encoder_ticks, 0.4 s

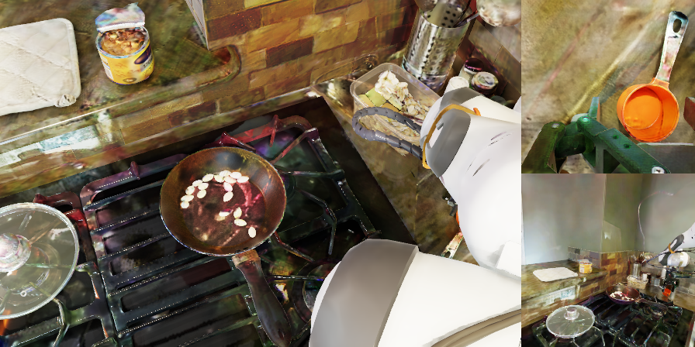R joints -40 30 -12 -102 10 132 -17, 414 -510 31, 0 0 -100, 65 76 0, 80. Camera 152 -6 815, 51 -21 -83, -38 -93 0
1593,2392,1909,886,2157,3554,1860,80

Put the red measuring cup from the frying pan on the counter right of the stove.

1600,2325,1898,906,2136,3469,1873,80
